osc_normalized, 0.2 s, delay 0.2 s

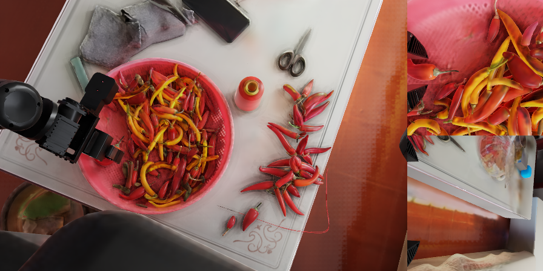R 465 -344 198, 77 22 -59, 26 -97 -2, 94. L 201 250 35, -2 -15 -99, -6 -99 15, 35. Camera 155 2 967, 17 7 -98, 37 -93 0

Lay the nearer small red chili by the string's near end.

[0.000, 0.000, 0.000, 0.000, 0.000, 0.000, -1.00, 0.000, -0.006, -0.028, 0.000, 0.000, 0.000, 0.23]
